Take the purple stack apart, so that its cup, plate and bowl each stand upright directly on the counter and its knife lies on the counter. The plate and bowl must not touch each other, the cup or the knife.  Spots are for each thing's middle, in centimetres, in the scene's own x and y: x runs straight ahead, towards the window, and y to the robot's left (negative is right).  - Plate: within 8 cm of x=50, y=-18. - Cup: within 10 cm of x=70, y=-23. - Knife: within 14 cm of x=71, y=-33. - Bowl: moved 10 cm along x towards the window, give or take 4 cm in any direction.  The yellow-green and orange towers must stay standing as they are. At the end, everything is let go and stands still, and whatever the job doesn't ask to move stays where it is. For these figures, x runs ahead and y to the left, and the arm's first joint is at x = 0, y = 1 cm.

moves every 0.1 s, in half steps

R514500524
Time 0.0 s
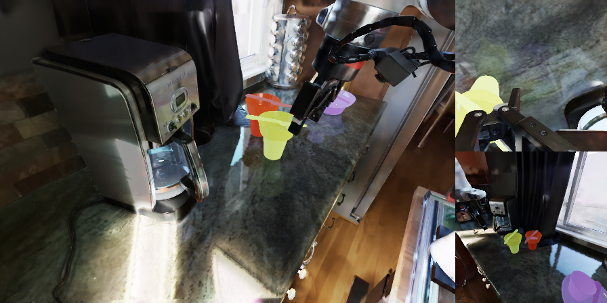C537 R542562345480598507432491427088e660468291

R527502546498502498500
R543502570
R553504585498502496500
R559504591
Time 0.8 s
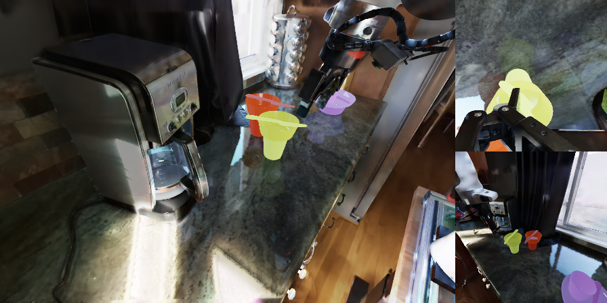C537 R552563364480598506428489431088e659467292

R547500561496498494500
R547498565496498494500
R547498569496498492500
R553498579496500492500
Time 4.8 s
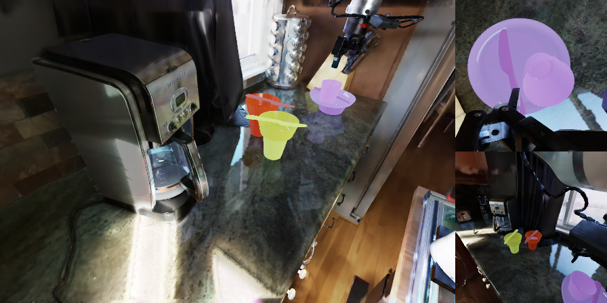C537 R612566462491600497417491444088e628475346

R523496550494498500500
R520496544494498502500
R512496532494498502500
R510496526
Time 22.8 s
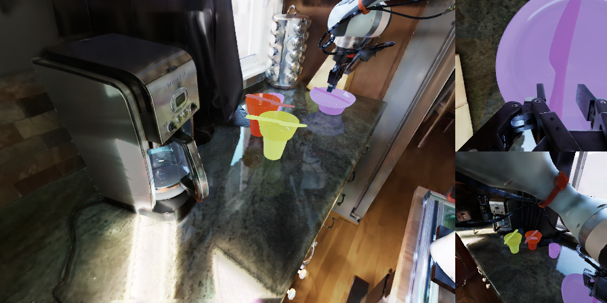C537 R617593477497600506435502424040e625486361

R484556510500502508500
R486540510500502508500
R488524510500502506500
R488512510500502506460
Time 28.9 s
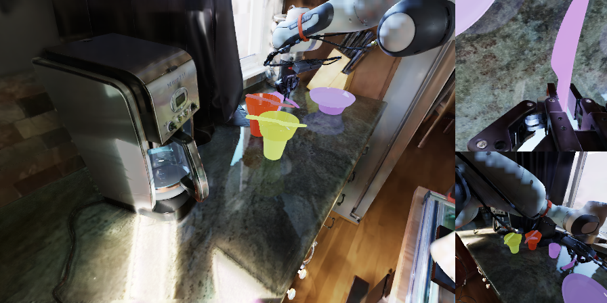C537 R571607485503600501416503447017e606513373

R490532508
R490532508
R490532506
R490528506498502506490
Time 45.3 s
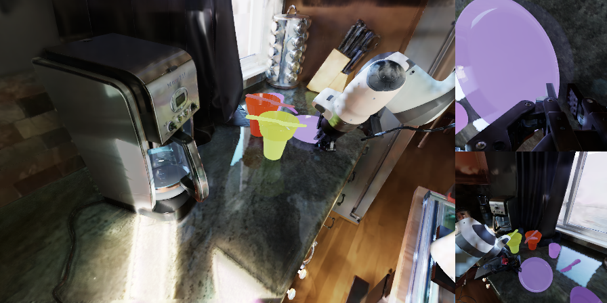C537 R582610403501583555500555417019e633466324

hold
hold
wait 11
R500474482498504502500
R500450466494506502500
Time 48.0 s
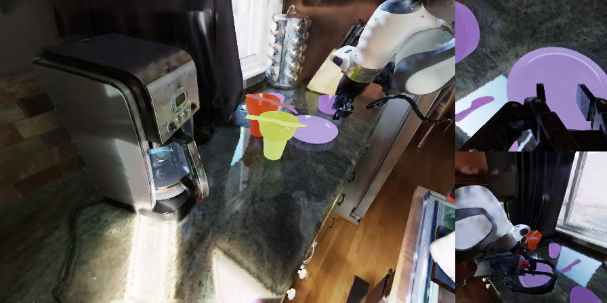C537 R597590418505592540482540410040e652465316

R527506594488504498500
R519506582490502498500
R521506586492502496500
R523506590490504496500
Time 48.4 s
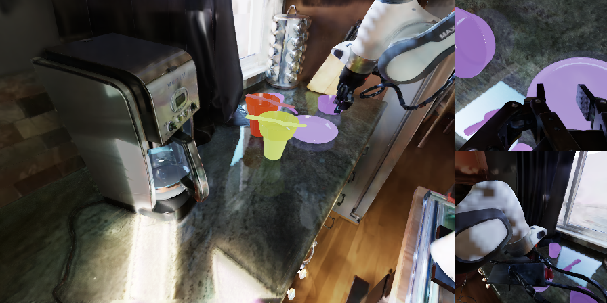C537 R602589428505594535478535409040e647465321

R529504598490504496500
R523504586492502496500
R523502584494502494500
R521502578492502494500
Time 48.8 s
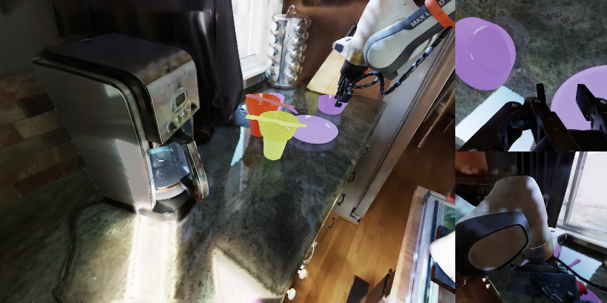C537 R607588439504595531475531408040e640466326

R519502574492502494500
R519502568492502492500
R515504558492500492500
R510504544494500492500
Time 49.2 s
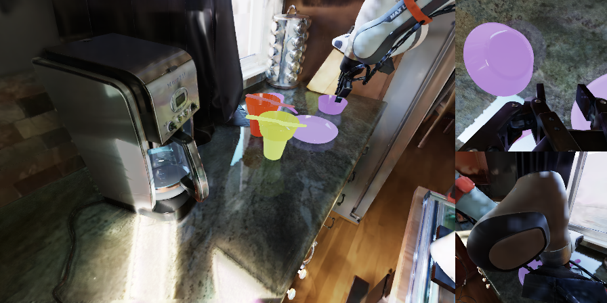C537 R610588446505596529473529408040e634468330

R508504538494500494500
R506504532494500494500
R506502530494498496500
R504502530494498496500
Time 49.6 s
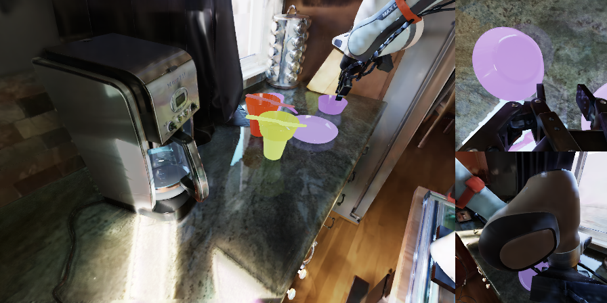C537 R612588450506596528472529408040e631469332

R502502528494498496500
R500504528492498496500
R496504524494498496500
R494506520494498496500
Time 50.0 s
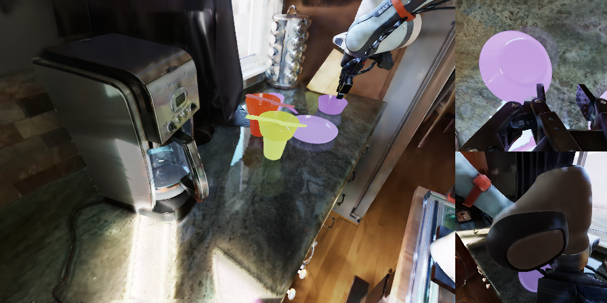C537 R614587452507596527471528408040e629469333

R490506514494496496500
R490506510494496498500
R490506510496496498500
R490504508
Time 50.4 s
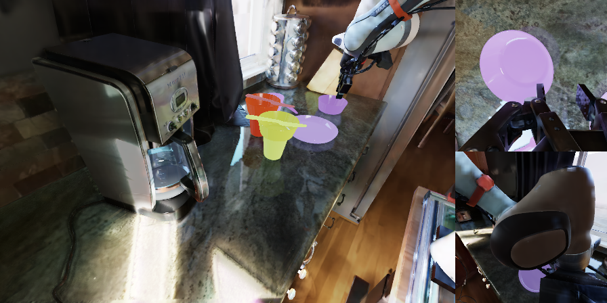C537 R614588453507596526472527408040e628470334

R492504508
R494504506
R496502504
hold
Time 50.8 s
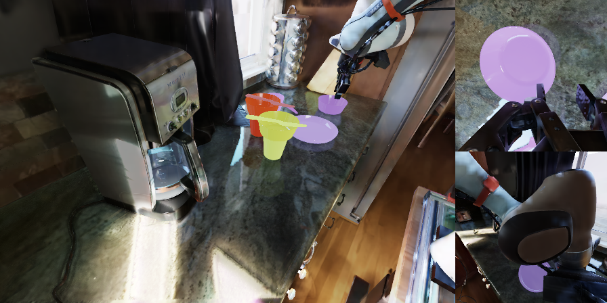C537 R613588454508597525473526407040e626470335

hold
hold
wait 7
R504520502
R508544506
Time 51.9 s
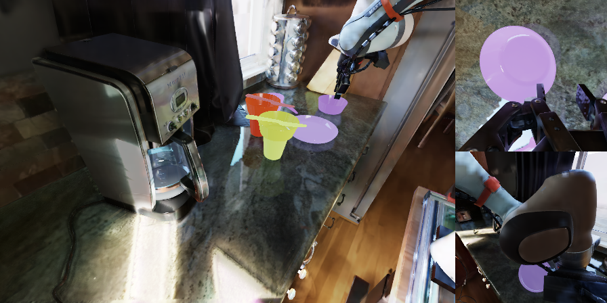C537 R613589454507597525472526407040e625471336

R512562510
R516576518
R516578524
R514578528504500496500
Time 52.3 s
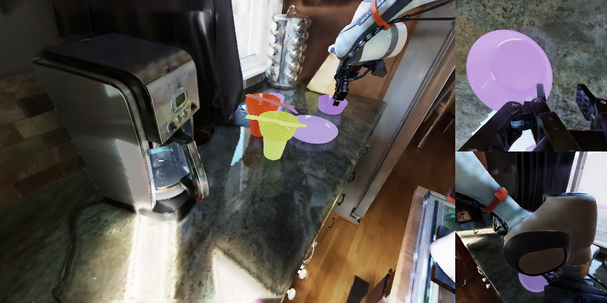C537 R614597454506597523472524407040e621473339

R512572528504500496500
R512564530506500496500
R510544530506498496500
R508528526506498496500
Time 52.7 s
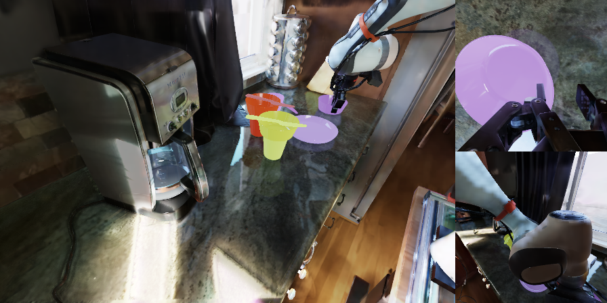C537 R615604455507597523472524407040e617476343

R506516524
R504510520506500498460
R504510518506500500460
R506512516504500498462
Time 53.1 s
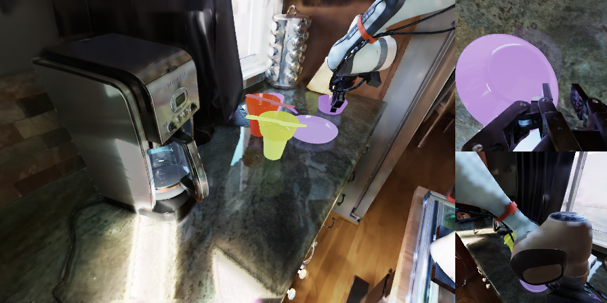C537 R615605456507597524472525407023e617477344

R506512514504500498472
R504510510502500498482
R500506506502500500492
R500504502
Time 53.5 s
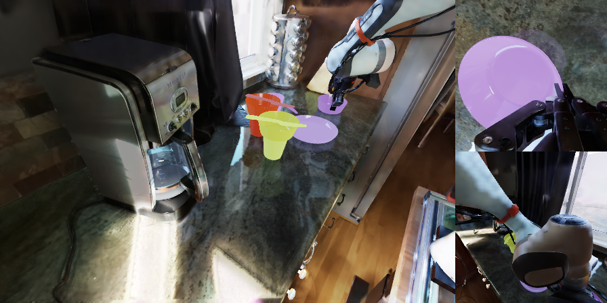C537 R615606458507596525472526408003e616478346

R500504498
R500504496
R500504496
R500504496
R500504496
R500504496
R500492496
R500480496
R500464496
R500448496
R500448496
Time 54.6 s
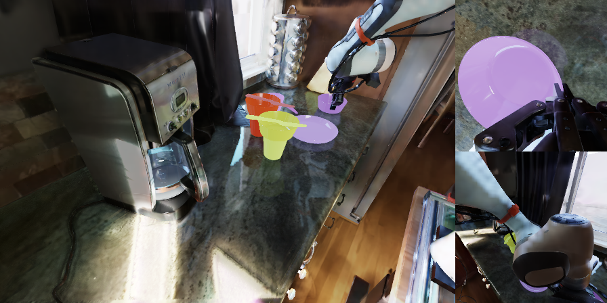C537 R615605459507596526473527408003e616478345

R500452492
R500460488
R502466488
R502470488
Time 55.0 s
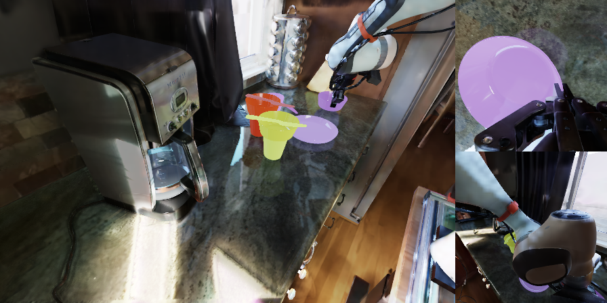C537 R615603459507596526474527408002e617477344

R502472488
R500474490
R498480492
R498490494
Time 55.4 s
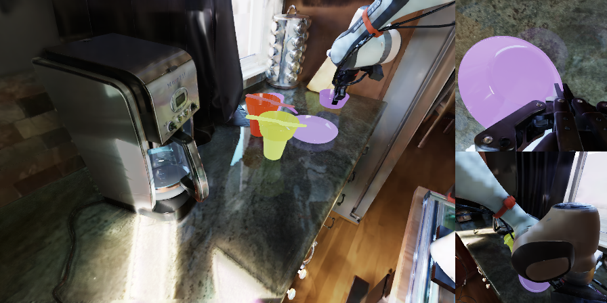C537 R615599458507596525473526407002e619476343

R500500496
R502506496
R502508498
R500506500
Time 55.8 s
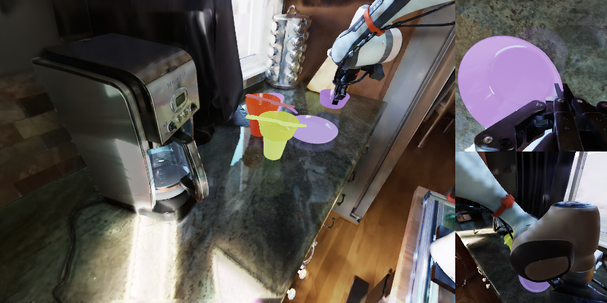C537 R615599457507597525472526407002e619475342

hold
R500502504
R500502504
R500502504
R500502504
R500502504
R486502518
R470502530
R449502551500500498497
R431504567
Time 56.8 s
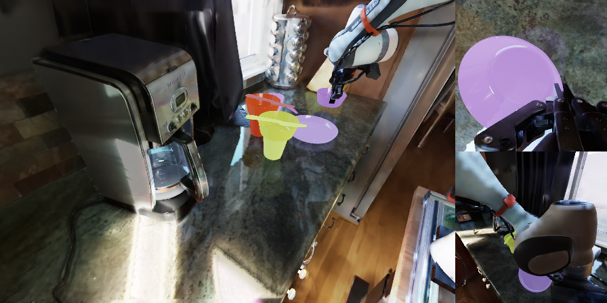C537 R611598460507596526473527408002e618476343

R437508563
R439512563
R445514561494502500497
R449514559494502502497
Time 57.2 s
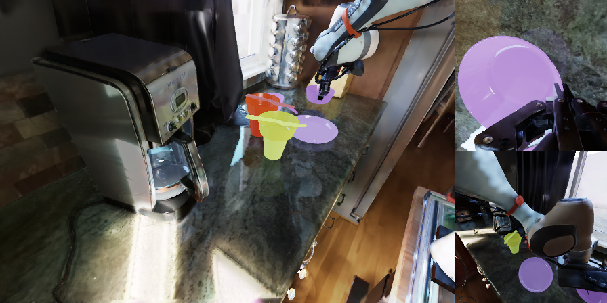C537 R602598467508596527474528408002e612481347

R461514546494502502497
R466520540494504502497
R472526532492504502497
R472528526492502504497
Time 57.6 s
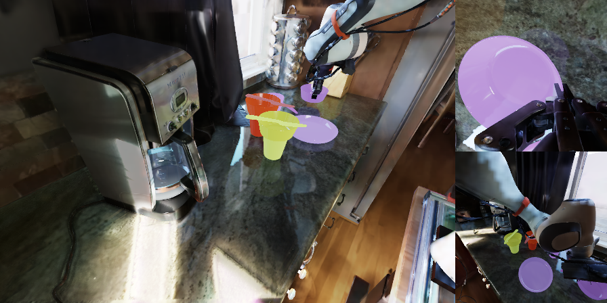C537 R598599472509596526474527408002e609485351

R476526522494502504497
R482526516494502504497
R488526512494502504497
R490526508494502504497
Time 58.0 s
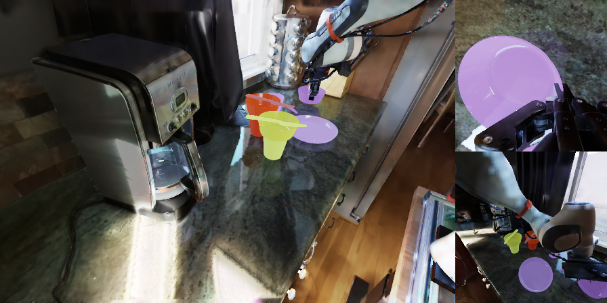C537 R597602474509596526473527407002e608487353

R490526506494502504497
R490524506496502504497
R490522506496500504497
R490518506
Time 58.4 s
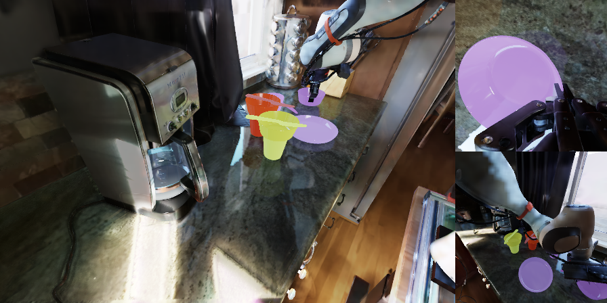C537 R597604474509596525473526407002e607488354

R490516508
R490514510
R490512510498502506531
R490512510498502506531
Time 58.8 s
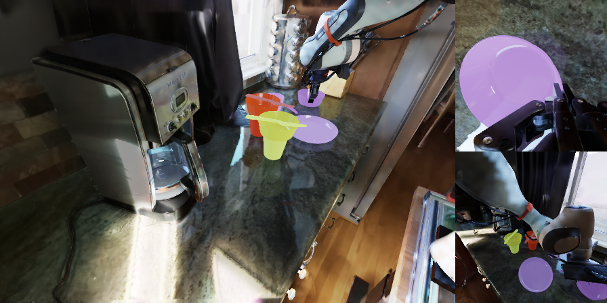C537 R597604474509597524473526407008e607488354

R490510510498500504530
R492510508498500502520
R494508504498498502511
R498506500
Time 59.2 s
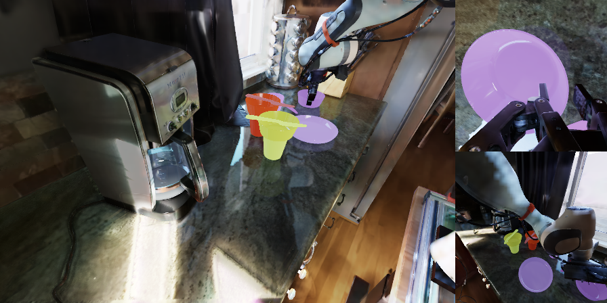C537 R595606475508597524471525408034e607489355

hold
hold
R500496496
R500496496
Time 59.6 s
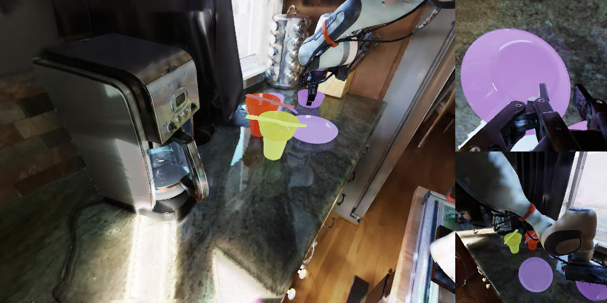C537 R595606475507597524472525407034e607490356

R500498496
R500498496
R500498496
R500498496
R500498498
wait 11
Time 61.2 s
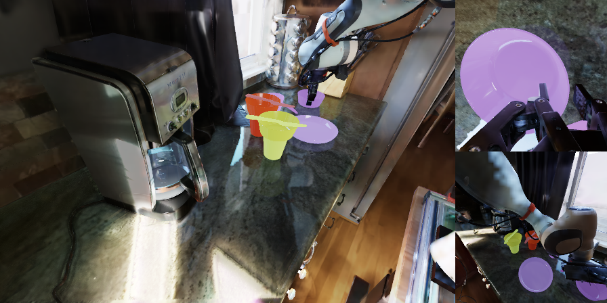C537 R595606475507597524472525407034e607489355

hold
R498476492
R498452486
R494412476500500500540
R494382468500500498540
R496362460500502496540
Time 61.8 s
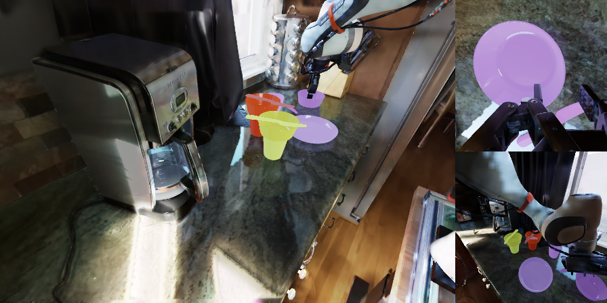C537 R593594474506597523474524407050e610484351

R497356454500504496540
R499372454502504496533
R502392458502504496523
R506436468502506496514
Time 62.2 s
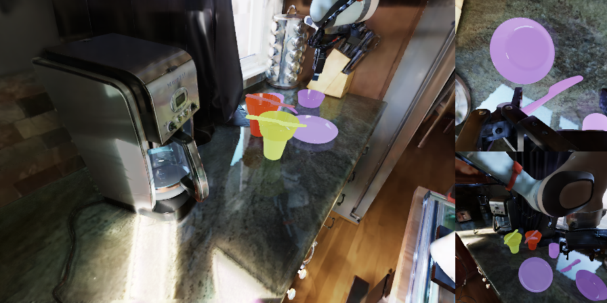C537 R592573469505597523474523406086e616477343

R508474480502506496505
R510500488502506494500
R510510494502506494500
R508510498502506492500
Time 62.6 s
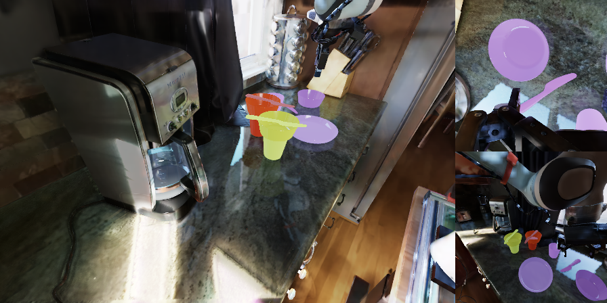C537 R592571466504597522474523406088e619475341

R506506500504506494500
R504504502504506494500
R502502504
R502502506
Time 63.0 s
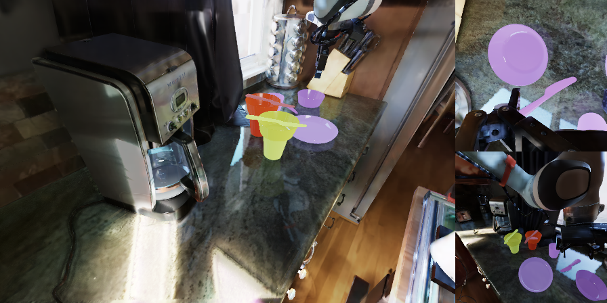C537 R593572466508597523472524407088e618475340

R502500506
R502502508
R500502506
R498502506
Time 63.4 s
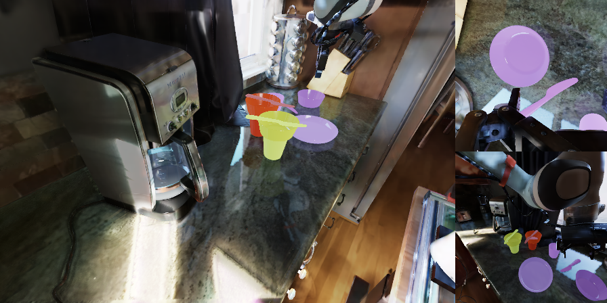C537 R593571466508597523472524407088e618475340

R498502504
R498502504
hold
hold
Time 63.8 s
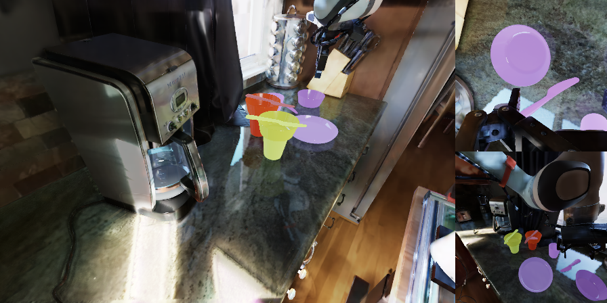C537 R593572466508597524472525407088e618475340

hold
hold
hold
hold
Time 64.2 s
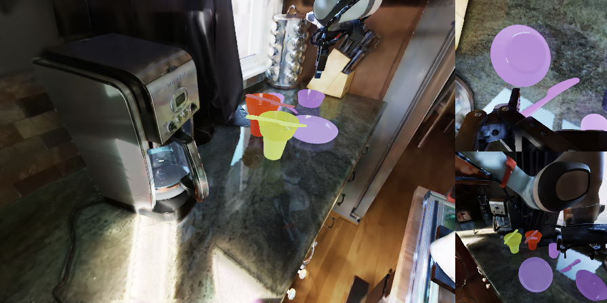C537 R593572466508597524472525407088e618475340

hold
hold
hold
hold
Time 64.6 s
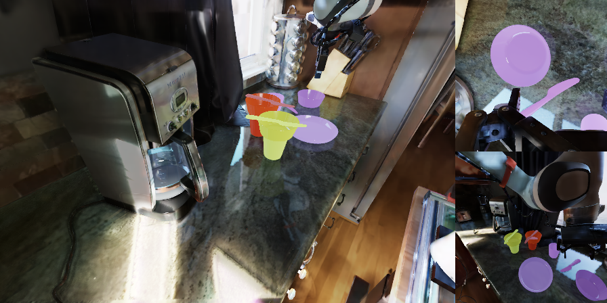C537 R593572466508597524472525407088e618475340

hold
hold
hold
hold
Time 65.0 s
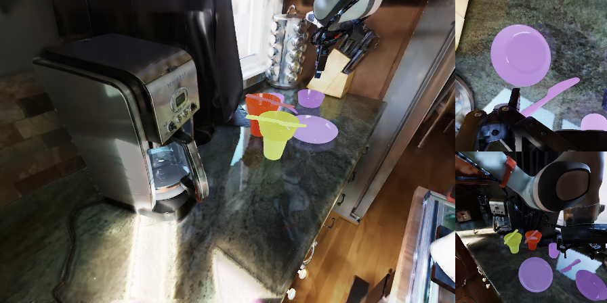C537 R593572467508597524472525407088e618475340

done
